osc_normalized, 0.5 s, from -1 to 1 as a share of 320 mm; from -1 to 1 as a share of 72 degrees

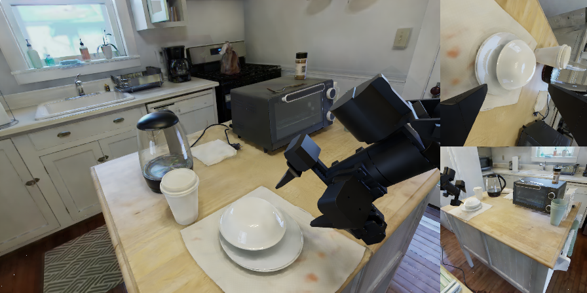R 465 182 128, 64 26 -72, 67 26 69, 86. Camera 297 462 409, 72 -52 -46, -62 -78 -9

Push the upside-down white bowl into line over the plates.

[-0.034, -0.017, 0.088, 0.000, 0.000, 0.000, -1.00]
